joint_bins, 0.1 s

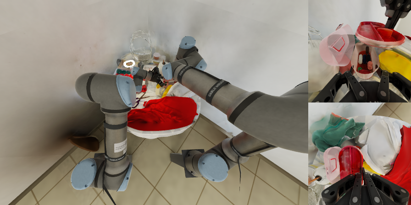R joints -67 -105 -99 -60 87 111, 605 -204 166, 12 0 -99, -99 -2 -12, 5. L joints -98 -139 -91 -21 33 65, 662 -150 51, 7 -86 -51, -100 -9 1, 75. Camera 78 -5 762, 46 -4 -89, -3 -100 3

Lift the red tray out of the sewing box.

122 136 122 125 129 122 0 128 128 128 128 128 128 105
